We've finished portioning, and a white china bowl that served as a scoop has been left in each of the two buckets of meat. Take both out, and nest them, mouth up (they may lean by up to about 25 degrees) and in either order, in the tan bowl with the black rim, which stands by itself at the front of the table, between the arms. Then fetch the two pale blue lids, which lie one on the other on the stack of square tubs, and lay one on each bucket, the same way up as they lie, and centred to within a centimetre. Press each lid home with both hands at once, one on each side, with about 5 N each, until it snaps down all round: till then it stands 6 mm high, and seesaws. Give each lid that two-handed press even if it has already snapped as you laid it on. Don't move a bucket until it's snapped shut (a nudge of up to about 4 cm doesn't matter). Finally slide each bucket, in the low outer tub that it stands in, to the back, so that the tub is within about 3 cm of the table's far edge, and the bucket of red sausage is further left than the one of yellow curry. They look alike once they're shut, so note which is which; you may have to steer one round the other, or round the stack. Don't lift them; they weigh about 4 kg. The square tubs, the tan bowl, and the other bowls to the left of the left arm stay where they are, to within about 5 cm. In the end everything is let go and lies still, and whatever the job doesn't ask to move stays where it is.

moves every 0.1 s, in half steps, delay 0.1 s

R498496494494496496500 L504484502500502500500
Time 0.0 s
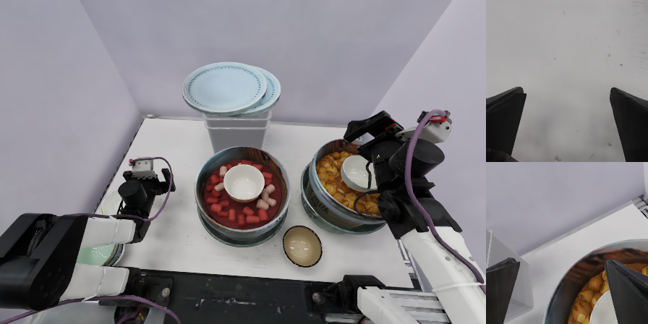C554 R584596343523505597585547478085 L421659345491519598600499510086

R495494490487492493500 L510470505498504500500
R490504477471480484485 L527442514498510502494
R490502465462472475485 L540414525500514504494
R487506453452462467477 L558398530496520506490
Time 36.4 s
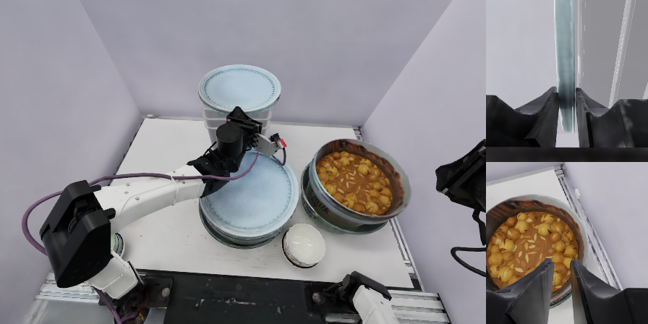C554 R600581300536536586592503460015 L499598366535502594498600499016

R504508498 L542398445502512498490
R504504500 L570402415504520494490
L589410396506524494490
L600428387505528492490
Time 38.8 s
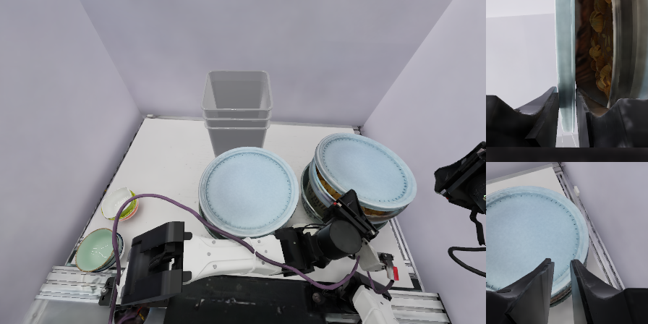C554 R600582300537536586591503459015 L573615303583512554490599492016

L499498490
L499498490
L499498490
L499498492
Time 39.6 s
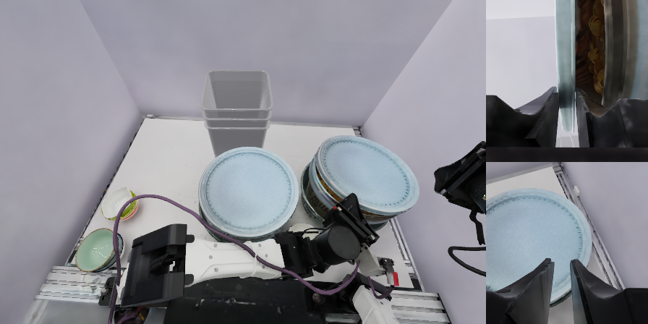C554 R601582300537537585591503459015 L573616301584511554492599492016

L498496504
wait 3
L500506502
L500514502
L500520500
L500524502
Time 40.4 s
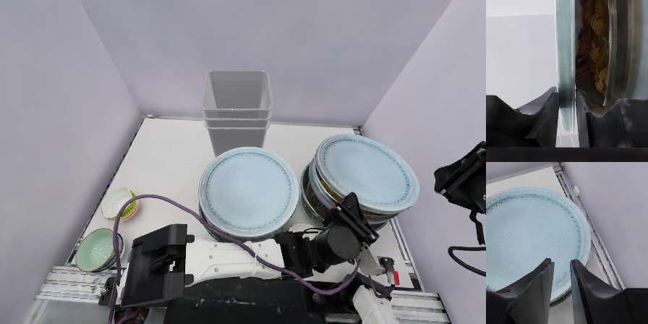C554 R601582300537537585591503459015 L572616301583510554493599492016

L500522502
L500518502
L500510502502500500514
L502506502502500500511
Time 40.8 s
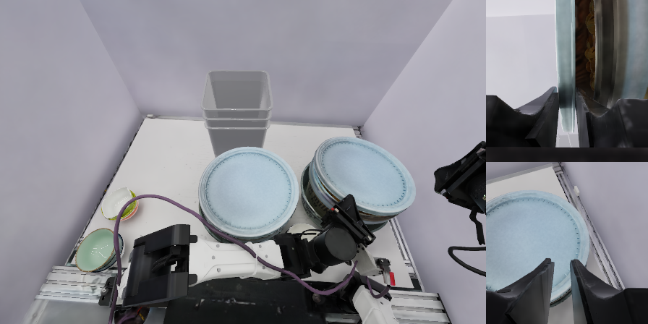C554 R601582300537537585591503459015 L572618301583510555493599492016

L502506502500500500510
L502512502
L500514502
L500514502
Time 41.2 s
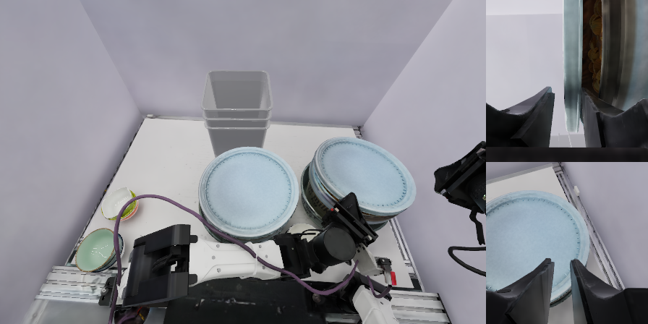C554 R601582300537537585591503459015 L572617301583508555495600493026

L493514492
L485512483
L472510472
L463496462
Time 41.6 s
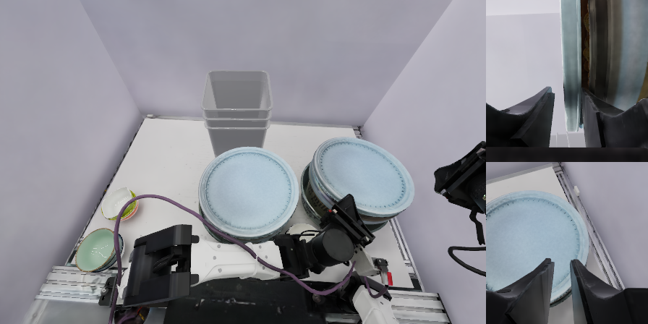C554 R601582300537537585591503459015 L571620301583509555494600493026

L457482453
L454474451
L465426464
L473384480
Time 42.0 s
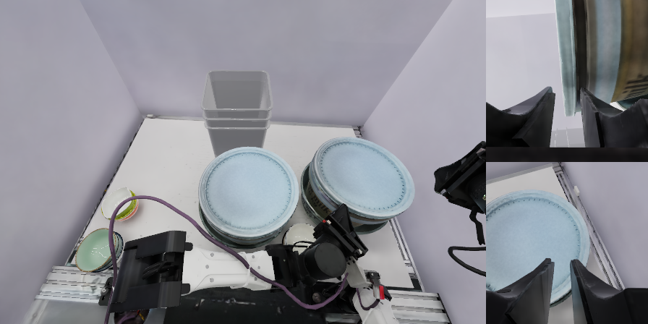C554 R601582300537537585591503459015 L567621294583512554490599494025

L482366501487496491500
L487364515479494487500
L486398533452490479500
L481440547432488477500
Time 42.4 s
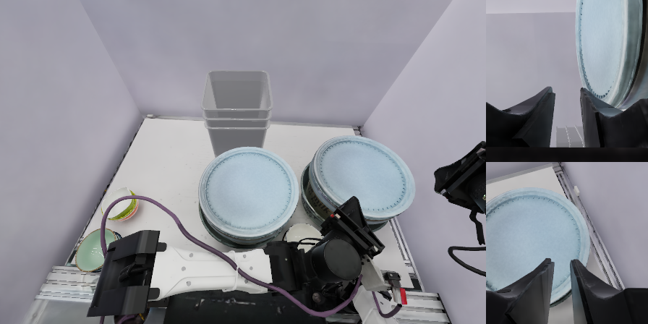C554 R601582300537537585591503459015 L567603294583509555498599488025

L478476564414486472495
L479496568404486469495
L484510557397486467495
L491520547395490467500
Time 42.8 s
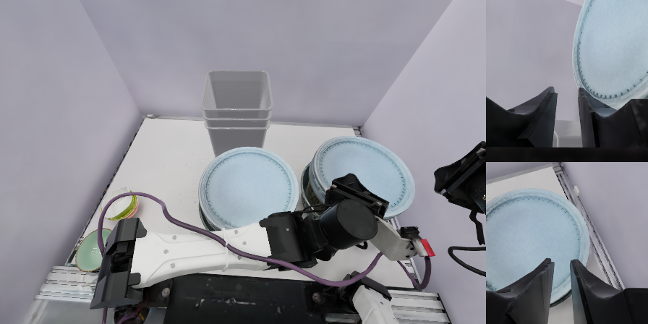C554 R601582300537537585591503459015 L564596307580515559519586453021

R507508514498502500500 L497534542394490469500
R516516527 L497546540392492472500
R537540564496506500500 L495548538392492472495
R557564596494508502500 L492542535394492471495
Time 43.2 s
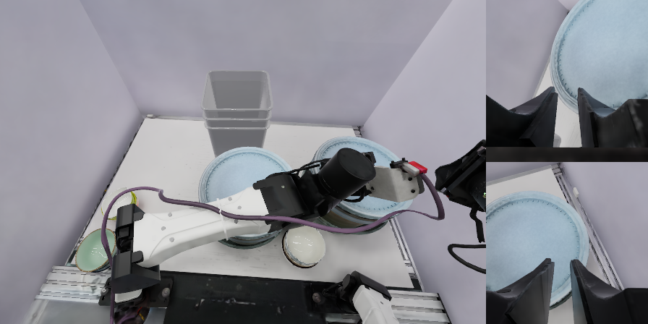C554 R602582303538536585591503459015 L564597317580524556538552423019

R573580623492510503500 L492540525404494475495
R580578639494512502500 L491538515412496480500
R571570623498512502500 L490552499431498491500
R561562604502510500500 L491558489446500498500
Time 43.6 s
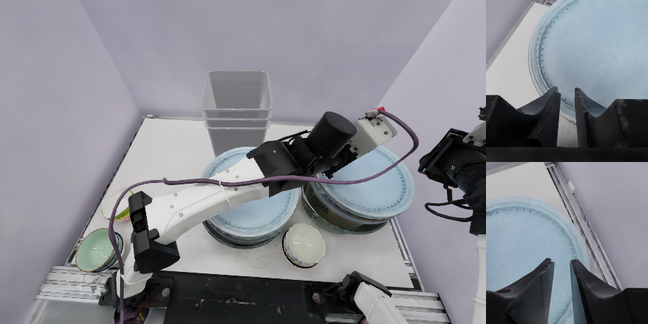C554 R614598322540546579589502454015 L563601325580533550548515413014

R541562563500508502500 L488562479460502507500
R526560532498506502500 L486564479471504510500
R517558511496504504500 L483570483477504514500
R512560503492504507500 L479572487481502515500
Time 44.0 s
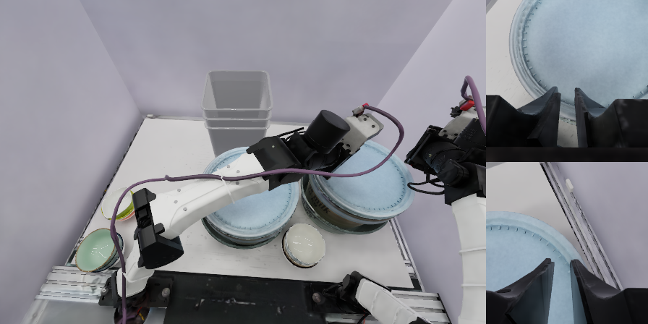C554 R619609330540550577588502453015 L562609323579541545547504412014

R514558499490502507500 L479550491485502513500
R510552499492502507500 L479530493489502509500
R506548500492500507500 L479520493490502507500
R502542498492500505500 L477526494489502509500
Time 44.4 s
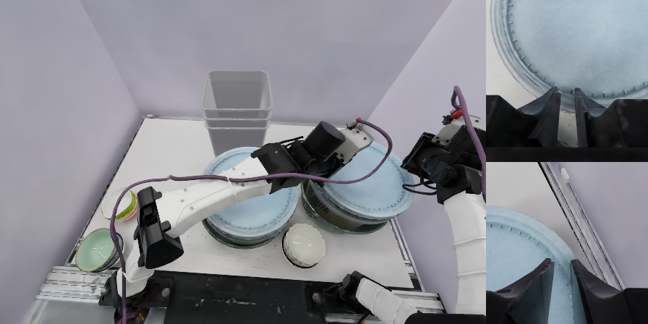C554 R622616330541554574587502450015 L561617323577548543547503412014

R500528498496498504500 L479516493490502505500
R498520498 L483502493492502503500
R498514496 L485498493492502501500
R496512496 L487486493
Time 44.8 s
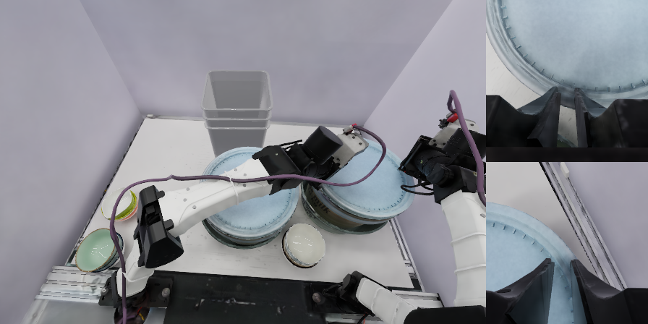C554 R622618331540555573587503450015 L560621323575551542547503412014

R496514496 L488486495
R496514494 L488486495
R496512494 L488486495
R496506496 L488486495
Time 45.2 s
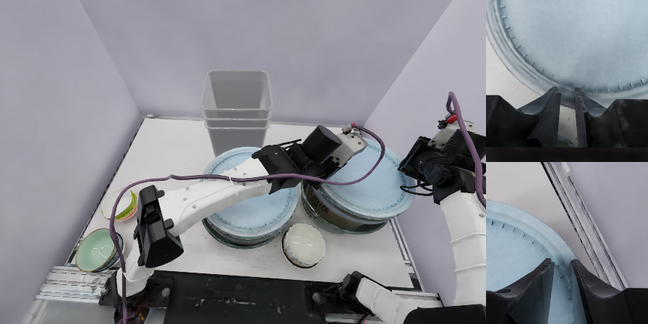C554 R622620330539556573587503451015 L560621323576551541547501412014

L491486493
L494484494
L496488496
R498496498 L498496498
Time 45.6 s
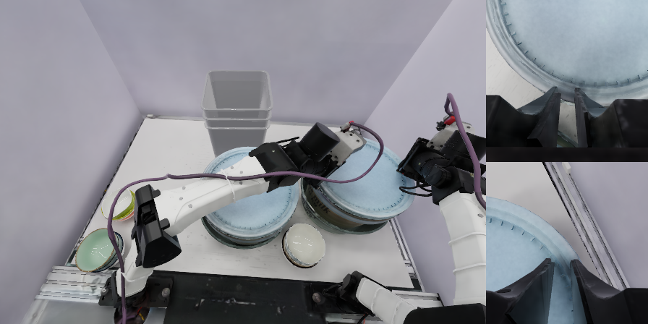C554 R622620330539556573587503451015 L559618322576551540546500411014

R498496498 L500504500
L502508500
L502506500
L502506502
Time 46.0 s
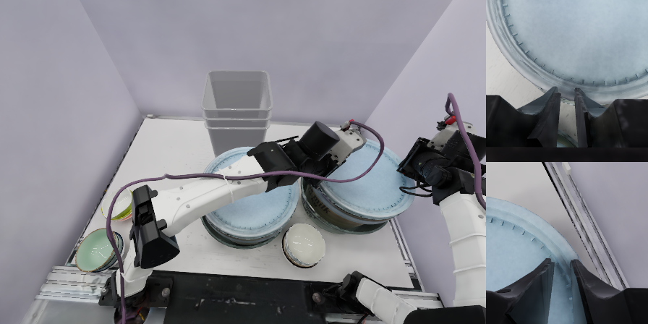C554 R622620330539556573587503451015 L558618322576551540546500411014

L502506502
L502506502
L502506502
L502506502
L502506502
L502504502
L502506502
L502506502
L502506502
R500508500 L502510500
R500514500 L502516500
R500518500 L502522500
R502514502 L504518502
R502512504 L504512500
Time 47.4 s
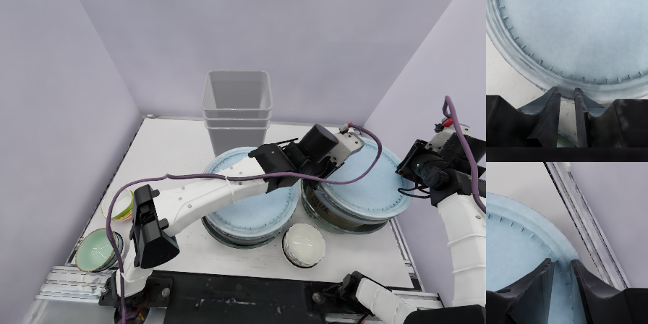C554 R622621330539555574587503451015 L559621322576552540546500411014

R500520502 L502512500
R498526498494500502500 L496516496500500502500
R495530492488500505500 L491518493498500506500
R493538486484500507500 L487530491495500512500
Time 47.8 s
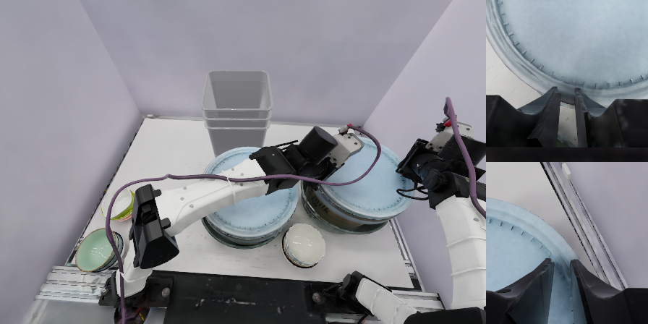C554 R622621331540553575587503451015 L559621322577550540546500411014

R491546483481500509500 L483540487493500517500
R488556477477500514500 L479552483489500521500
R486564473473500516500 L475564482488502525500
R484570469471500516500 L471572480486500527500
R480574467469500518500 L468580478484502531500
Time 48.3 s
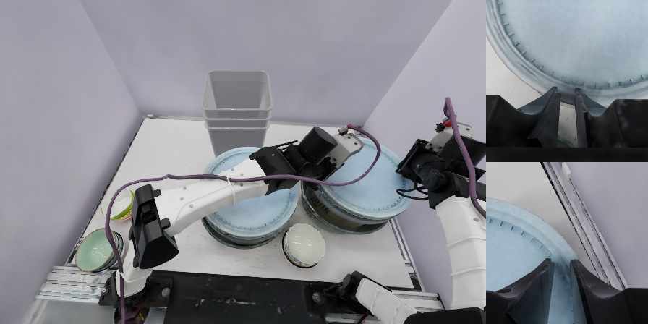C554 R622621330540554575587503451015 L559622322577550540546500411014

R482572469469500516500 L468578478486502529500
R484568471471500516500 L469578480486502529500
R486556475477500514500 L471576480486500527500
R486556475477500514500 L471578480486500529500
